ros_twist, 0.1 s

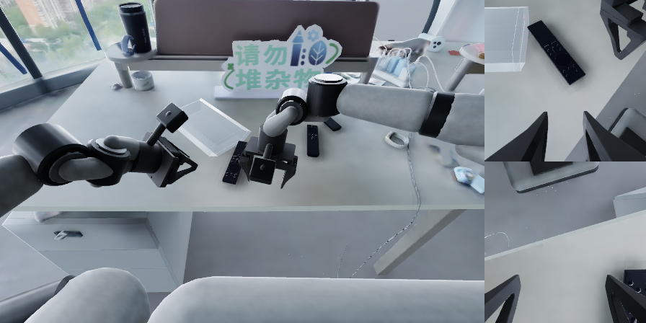R 429 -4 76, -17 4 -98, 27 96 -1, 75. L 427 171 130, 52 -57 -64, -74 -67 0, 30. Base. Camera 62 59 506, 70 -1 -71, 1 -100 2

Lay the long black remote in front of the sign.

right_twist: {linear: {x: 0.000, y: 0.000, z: 0.000}, angular: {x: 0.00, y: 0.00, z: 0.00}}
right_gripper: {position: 0.075}
left_twist: {linear: {x: 0.000, y: 0.000, z: 0.000}, angular: {x: 0.00, y: 0.00, z: 0.00}}
left_gripper: {position: 0.030}
cmd_vel: {linear: {x: 0.043, y: 0.022}, angular: {z: 0.00}}
